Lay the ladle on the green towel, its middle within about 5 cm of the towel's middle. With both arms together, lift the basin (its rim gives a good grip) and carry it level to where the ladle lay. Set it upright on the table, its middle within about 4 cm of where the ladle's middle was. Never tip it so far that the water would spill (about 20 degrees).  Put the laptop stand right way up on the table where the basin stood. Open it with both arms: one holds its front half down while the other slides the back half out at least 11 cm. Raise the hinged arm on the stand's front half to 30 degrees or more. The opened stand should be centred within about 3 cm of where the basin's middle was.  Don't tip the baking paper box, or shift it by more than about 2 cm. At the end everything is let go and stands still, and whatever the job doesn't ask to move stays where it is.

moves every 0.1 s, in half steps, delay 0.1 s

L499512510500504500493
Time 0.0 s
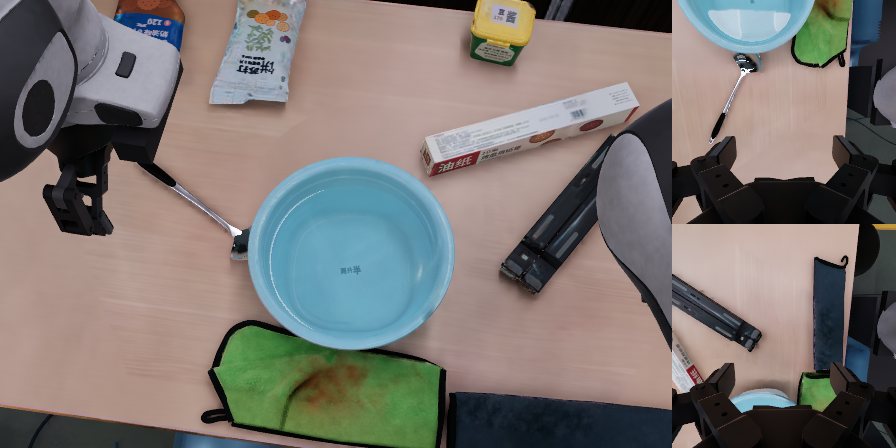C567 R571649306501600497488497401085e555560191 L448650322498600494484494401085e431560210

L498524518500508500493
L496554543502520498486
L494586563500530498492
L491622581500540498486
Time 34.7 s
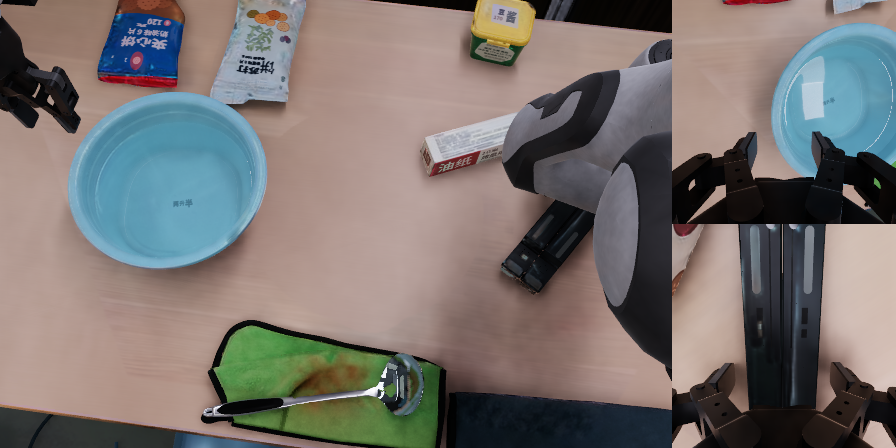C567 R583720348501600500575499434082e558571277 L416677358518598496596482477049e431555261

R498494496500500502460
R498494496500502502460
R497498494500502502460
R497498494500500500460
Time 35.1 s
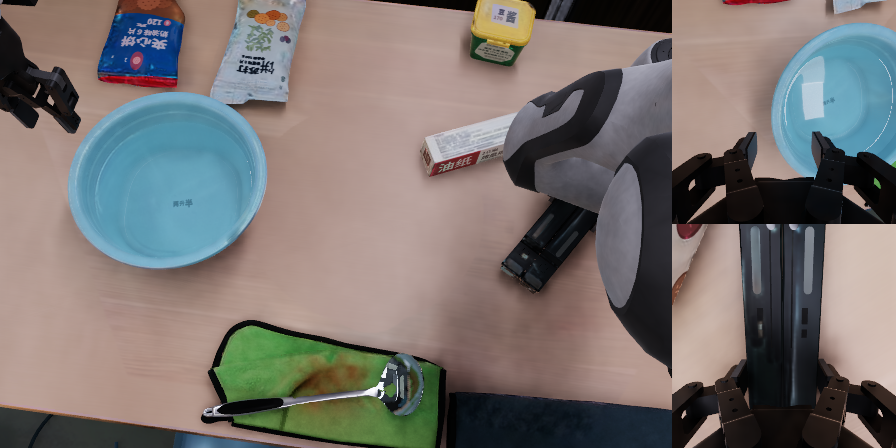C567 R583720348500600500575500434058e558571277 L416677358518598496596482477049e431555261

R498498496500500500460
R500496498
hold
hold
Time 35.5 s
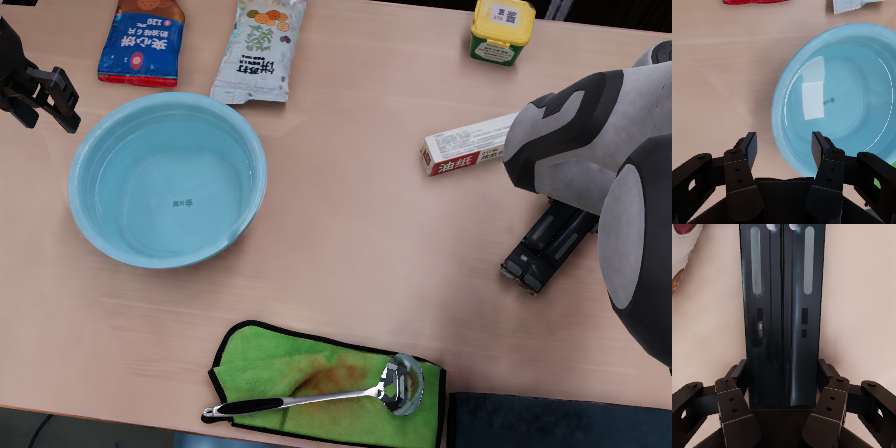C567 R582719348500600500575500434058e558571277 L416677358518598496596482477049e431555261

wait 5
R500496498
R500490496
R486470483500492500490 L506500501498498500495
R475454470500486500490 L514500505496496500495
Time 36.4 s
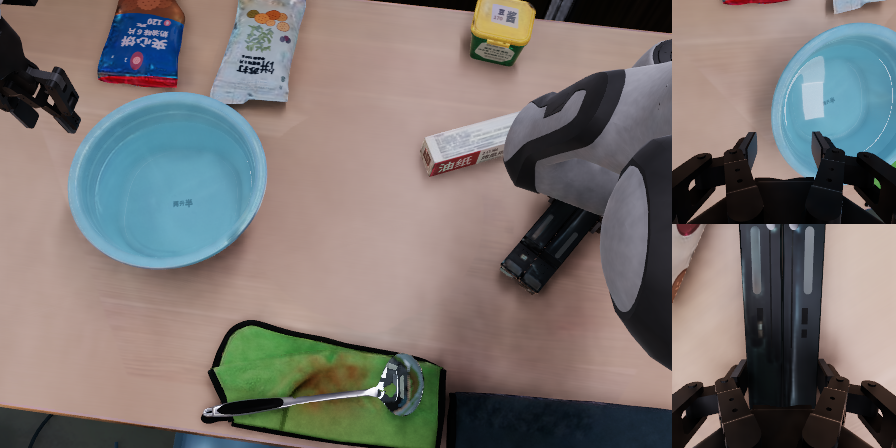C567 R582718348500600501575500434058e558569275 L416677358518598496596482477049e431555261

R449434448500468498490 L531500509492492501491
R428420432498454498490 L545500512488488499500
R405418430498436498490 L560500517484484499492
R392420435498424500490 L566500522480482500500
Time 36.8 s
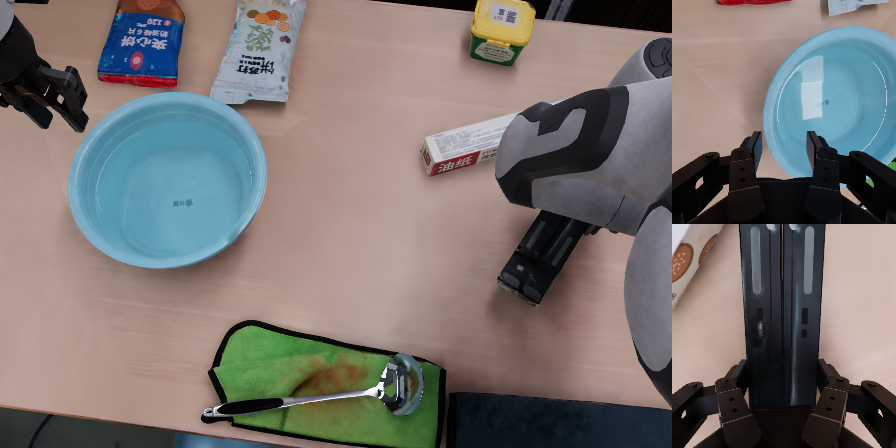C567 R573710342500600500586500449058e557563265 L421677358518598494596482480040e432555262

R389436454500412498490 L569502530478482500491
R389450470500406498490 L567506534478480500495
R392470487500404498490 L567510536476480498491
R396486501500404496490 L567512536476480498500
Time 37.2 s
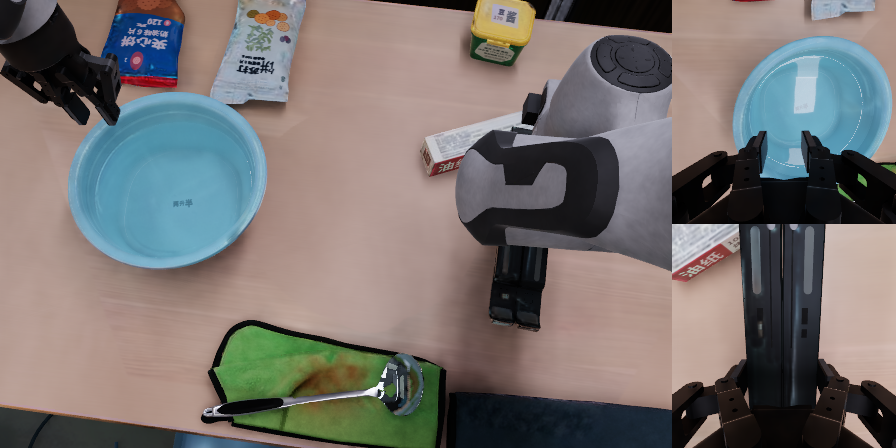C567 R555701336498600501600502493058e556558254 L432676360518598488597480489031e434555265

R399500513500402496490 L567512536476480498492
R401508521499402494490 L568512538476480498500
R400518531499402494490 L570512538476480498491
R401530541499402494490 L569510536476480498495
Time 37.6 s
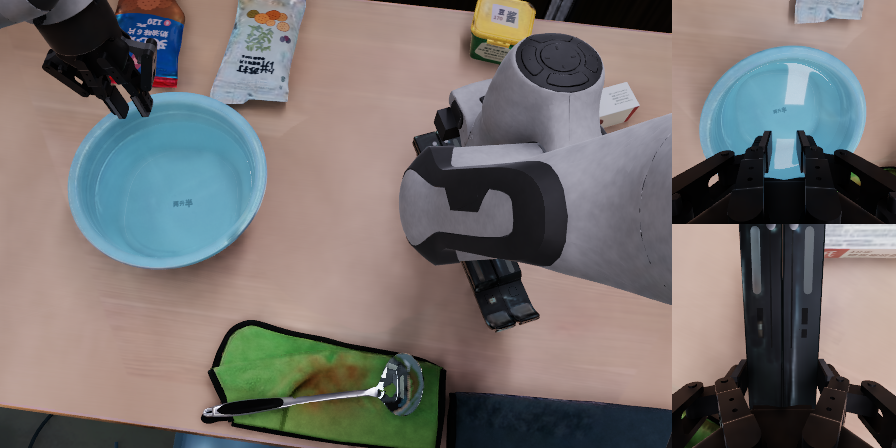C567 R538699336497600502590502543058e553558253 L442677363520596481598479499023e436557271

R402548547497404494490 L571510536476480500491
R404564551497406492490 L571510536476480500500
R410578552497412492490 L571510536476480498492
R414586552497418494490 L571510536476480498500
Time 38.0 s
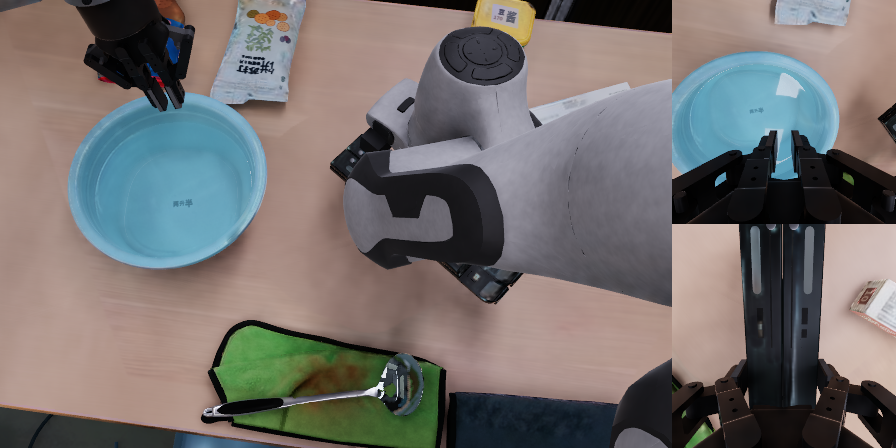C567 R524702339498600501560501580058e549560258 L453677366522594475597479509014e438560277

R424588549499430494490 L571510536476480498492
R436588548500440496490 L571510536476480500495
R454578542500456496490 L574508538476480500491
R469570537500470498490 L574508538476480500495
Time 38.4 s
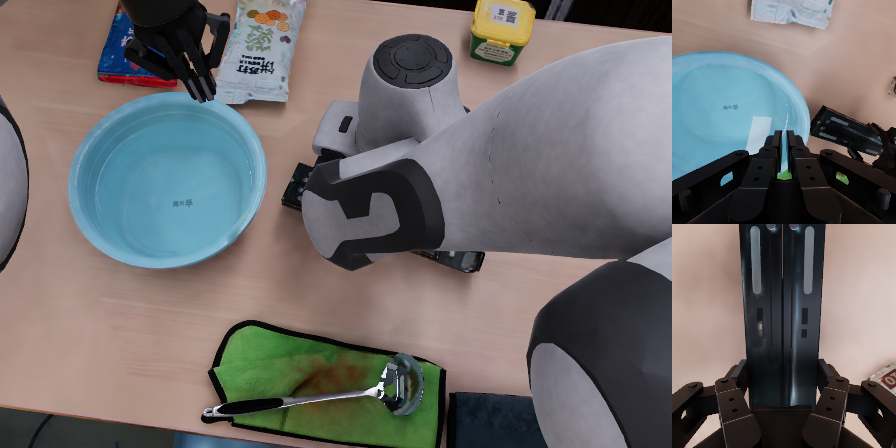C567 R514711342499600499531501595058e545566267 L463677369525591468596480518005e441563283

R483558532502482498490 L569508536476480500495
R490550527502490498490 L565510532476482500500
R494542523502494498490 L551510528480484500500
R494536521 L538510525484488499500
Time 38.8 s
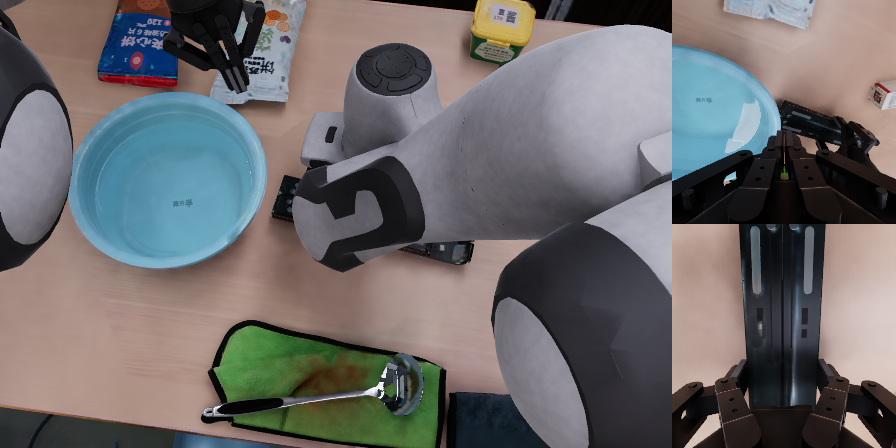C567 R512716343499600499526501597058e543569272 L473678372528589463594482527001e443566289

R496530520 L524508520488490499499
R496528520 L513504515490494499499
R496526520 L509502511490494499499
R496526520 L507502509492494499499
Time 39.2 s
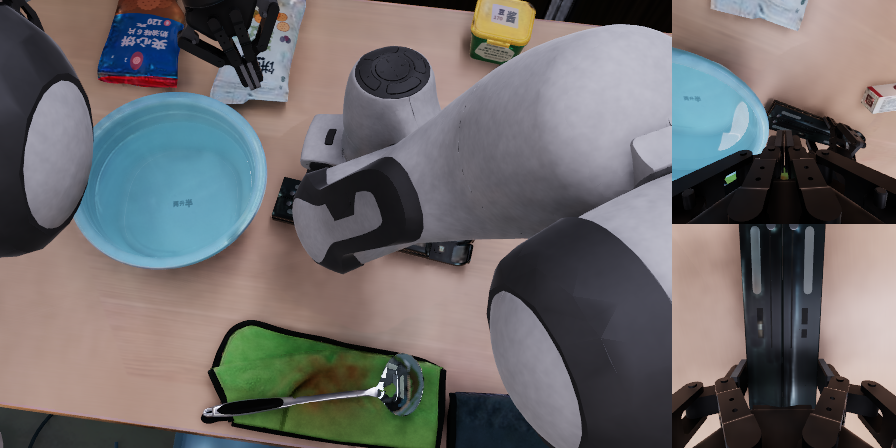C567 R512717343499600499525501597058e543570273 L475678373529588462594482529001e444568291

R496526520 L507502509492494499499
R496526518 L505504510492496499499
R495520512 L503504510494496501499
R497512506 L501506508
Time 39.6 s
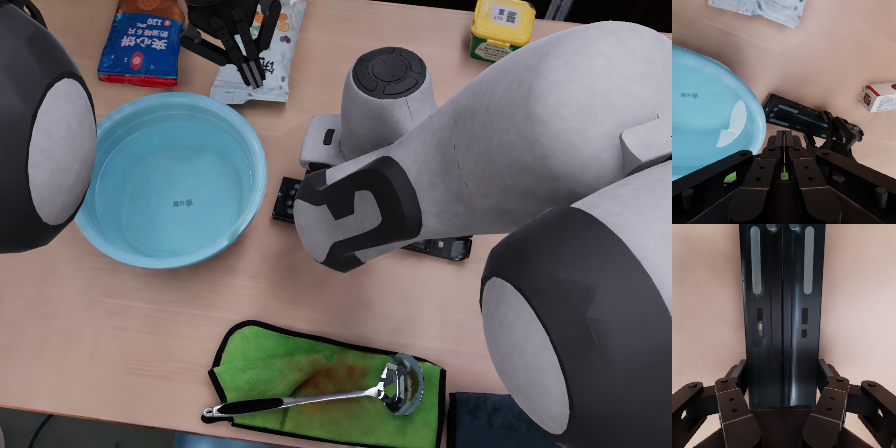C567 R512720345500600500523500597058e543571275 L476678374529587460594483531001e445569292

R496502502 L499504506
R500502496
R499502492 L498496498
R499502492 L500494498
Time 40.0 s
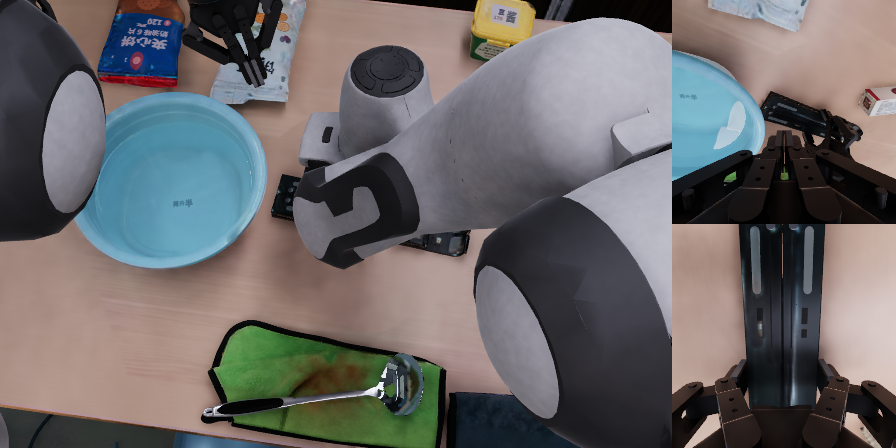C567 R512720347499600500523500597058e542572276 L475679375530587460593483532001e445570294

R499502492 L502496496
R499502494 L502496496
R501502494 L502496496
R501502494 L502496496
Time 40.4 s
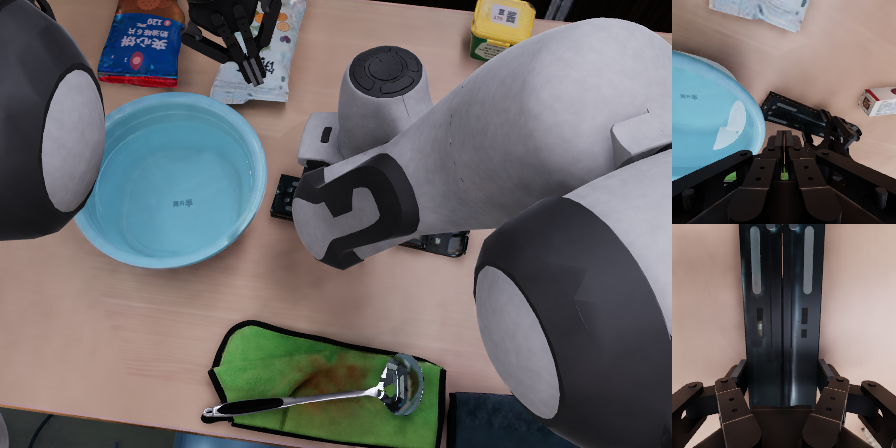C567 R511720347499600500524500597058e542572276 L475679375530587460593483532001e445570294

R503502494 L502496496
R503502494 L500496496
R503502494 L500496496
R503502494 L498498496
R503502494 L498498496
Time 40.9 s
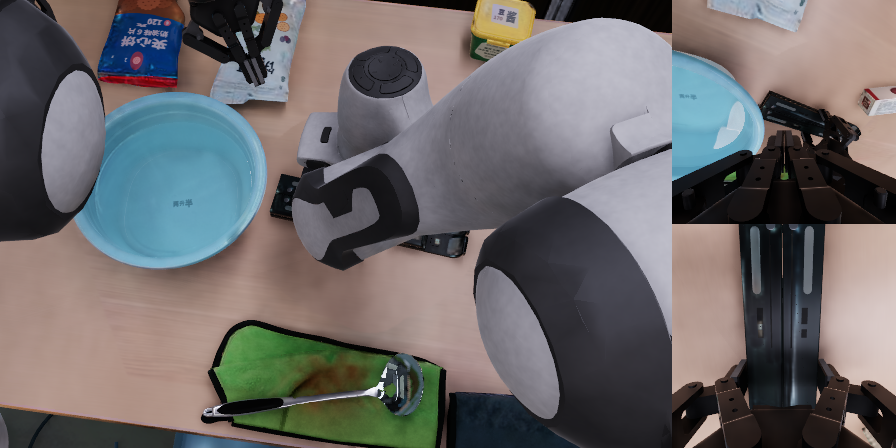C567 R511720347499600500524500597058e542572276 L476679375530587460593483532001e445570294

R503502494 L498500496
R503502494 L497500494
R503502494 L497502494
R503502494 L498502496
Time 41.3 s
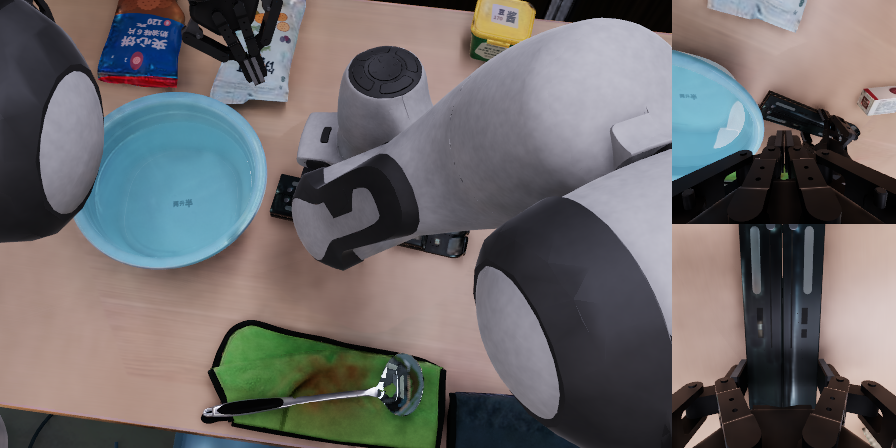C567 R511720347499600500524500597058e542572276 L476678375530587460593483532001e445570294

R503502494
R503502494
R503502494
R503502494
R503502494500500500517
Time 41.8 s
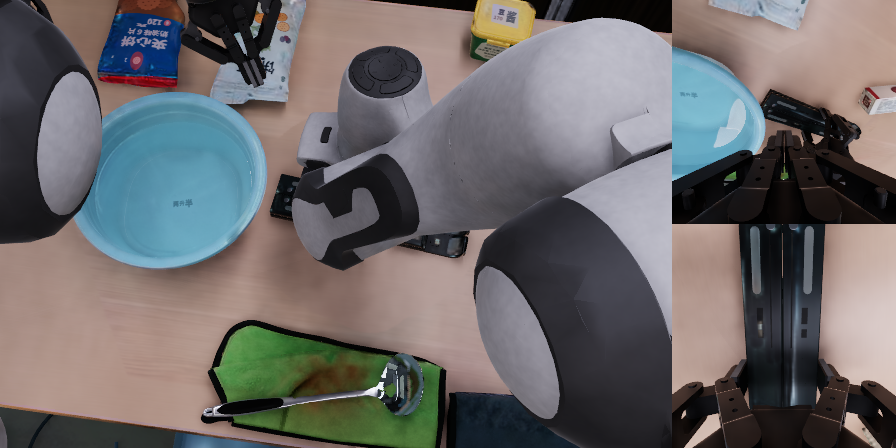C567 R511720347499600500524500597058e542572276 L476678374530586460593483532001e445570293

R503502494500500500517
R503502494500500500517
R502500498500500500510
R497492510
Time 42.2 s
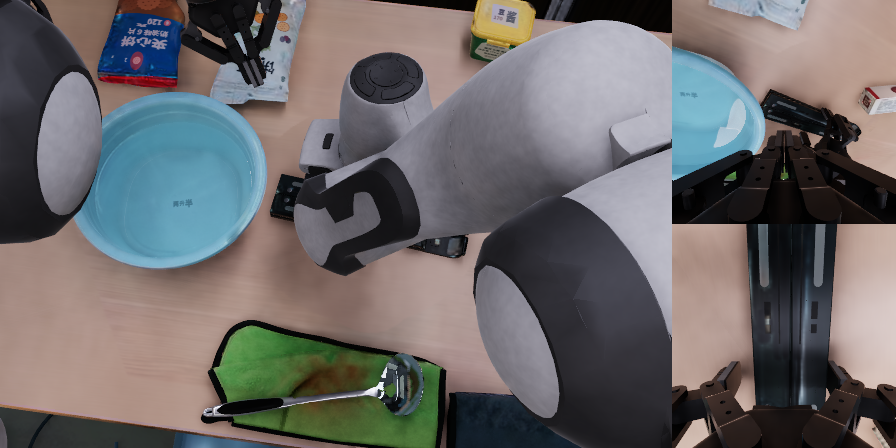C567 R512721344500600498524502597075e542572276 L476678374530586460593483532001e445570293

R495488516
R495488516
R495490514
R495490512
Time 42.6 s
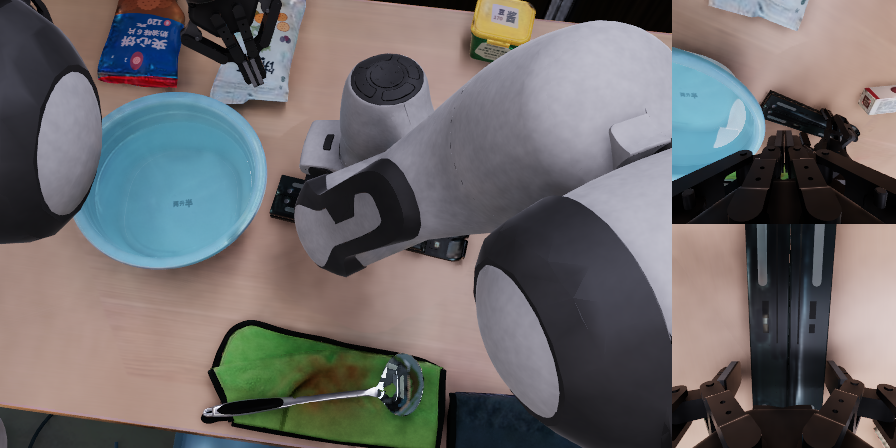C567 R512721345500600499524501597075e542572276 L476678375530587460593483532001e445570293

R497494506
R498496502
R500492498 L508504495
R500488498 L515506493
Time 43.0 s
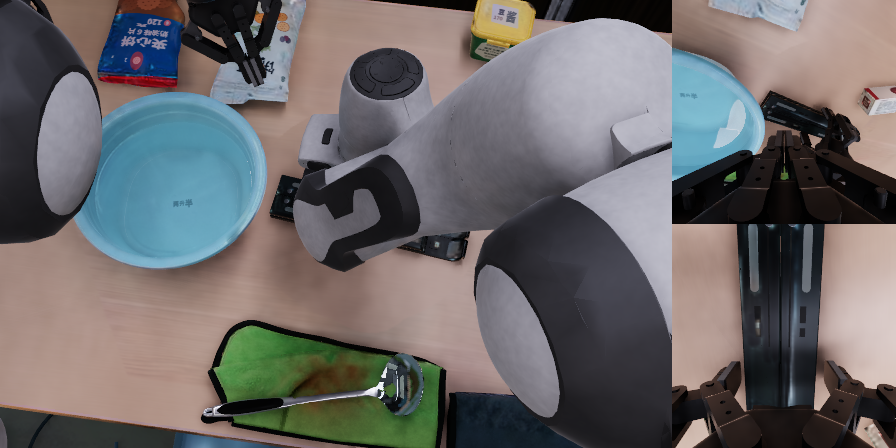C567 R512720346499600500524500597075e542572276 L476679375530587460593483532001e445570293

R500474498 L537514485
R502460496 L554520477
R507446493500506498493 L574528471
R515438487498514498493 L587532466
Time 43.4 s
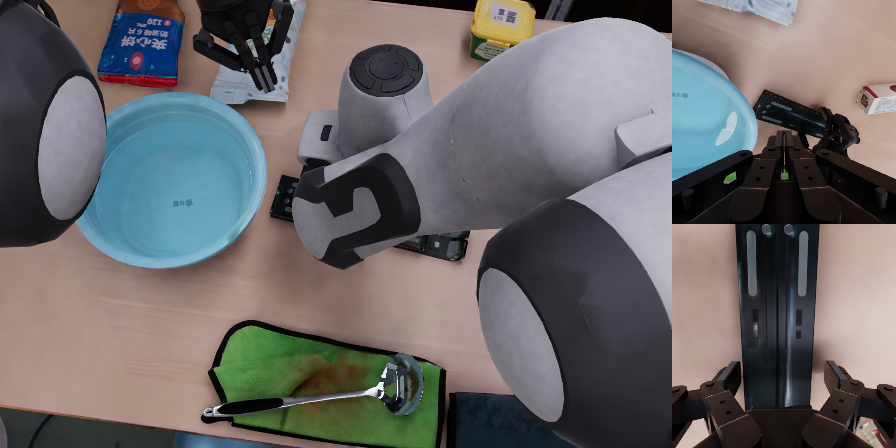C567 R511718347499600501525499597073e543571274 L481681373529587460593483531001e446570293

R528442477496534498487 L593532464
R541450468496552498493 L593534464
R557464461496572500487 L591534464
R566476454496584500493 L589536466
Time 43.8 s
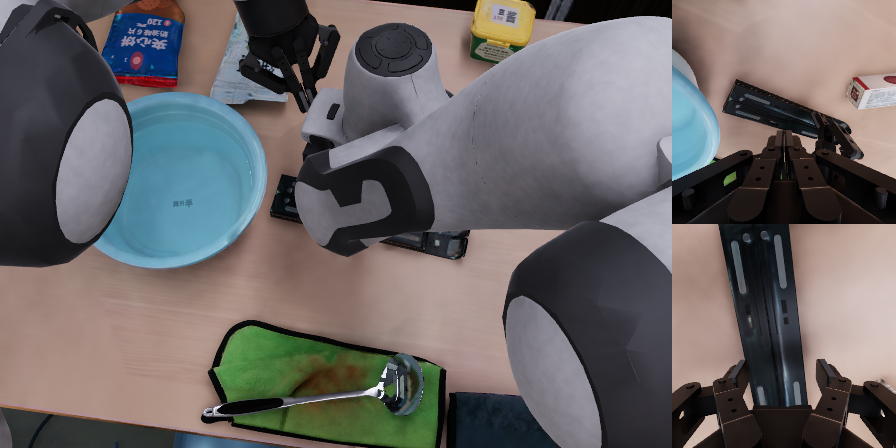C567 R515711347500600502545498589059e545567270 L495686367529587460594483531001e450570292

R570482452496592502486 L590536468
R566482450496596502492 L590540470
R562482452498598504486 L592542472
R556480455500598504493 L594546472
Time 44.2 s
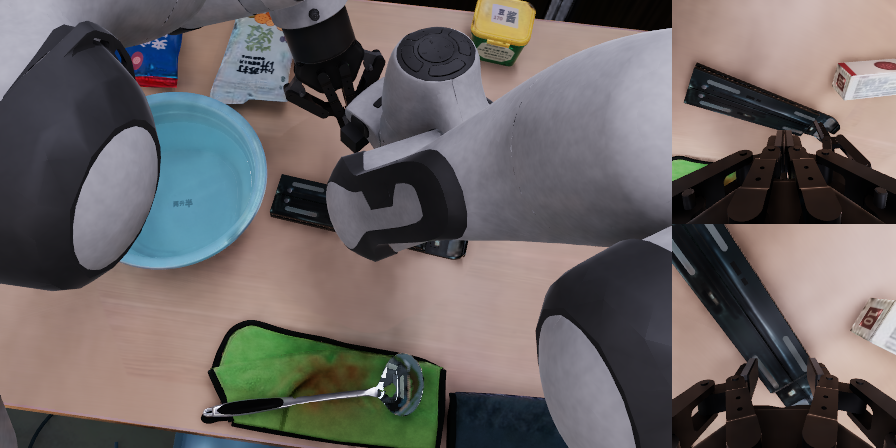C567 R526710343502600500581498559044e547564266 L508690361529587460594483531001e454570291

R554480455500598504487 L594548474
R554480455501598506492 L594550474
R552484455501594506491 L592550474
R550486457503590506500 L590550476
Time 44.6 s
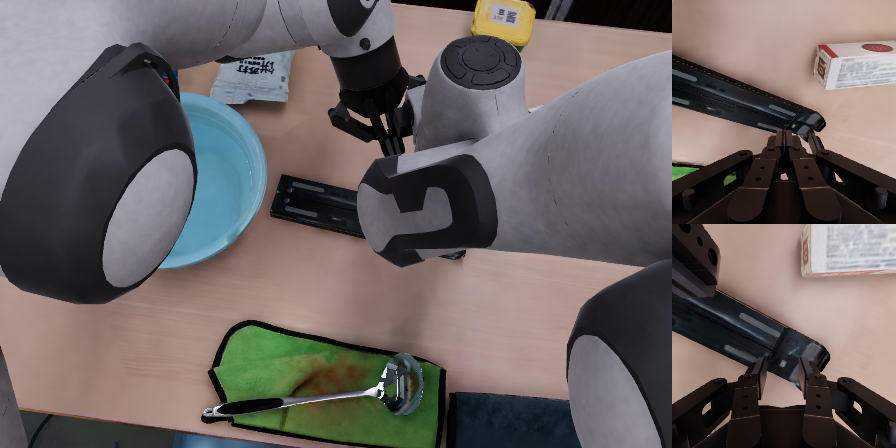C567 R535708340502600500599498513030e549562262 L522695355529587461594483531001e458572292

R537494463502574504500 L580552475
R525502466501560506500 L570552478
R510508473501538506500 L554552479
R500512480501522506500 L543552482
